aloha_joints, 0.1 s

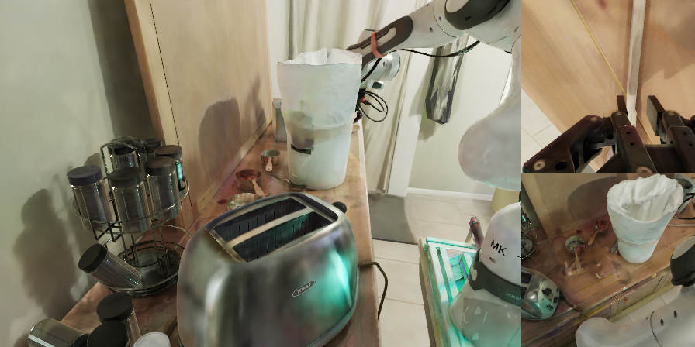R joints -90 43 31 -85 -18 135 60, 349 -688 49, 23 -13 -96, 87 -42 26, 25. Camera 272 532 426, 28 -86 -43, -95 -30 -2
[-1.563, 0.752, 0.547, -1.482, -0.310, 2.356, 1.048, 0.29]

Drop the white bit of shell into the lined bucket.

[-1.594, 0.741, 0.611, -1.438, -0.200, 2.149, 1.001, 0.28]
